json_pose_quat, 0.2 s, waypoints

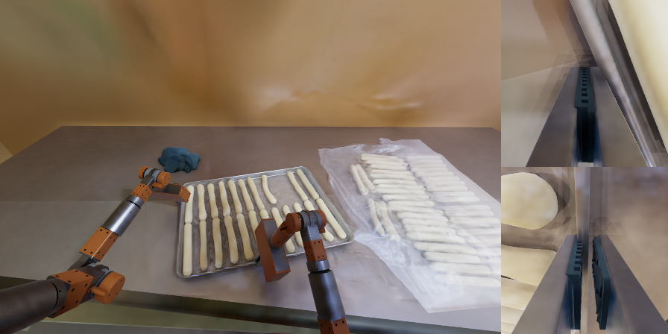R 401 -27 38, 14 26 -96, -96 -21 -19, 6. L 692 335 23, 40 -8 -91, -20 -98 0, 0. Base. Camera 57 0 730, 78 1 -63, 0 -100 0
{"right": {"position": [0.401, -0.027, 0.038], "rotation": [0.145, -0.777, 0.612, 0.025], "gripper": 0.006}, "left": {"position": [0.692, 0.335, 0.023], "rotation": [0.019, 0.973, -0.097, 0.207], "gripper": 0.000}, "base": [0.000, 0.000, 0.000]}

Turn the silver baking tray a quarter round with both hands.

{"right": {"position": [0.398, -0.020, 0.039], "rotation": [0.150, -0.767, 0.623, 0.029], "gripper": 0.000}, "left": {"position": [0.700, 0.332, 0.024]}}
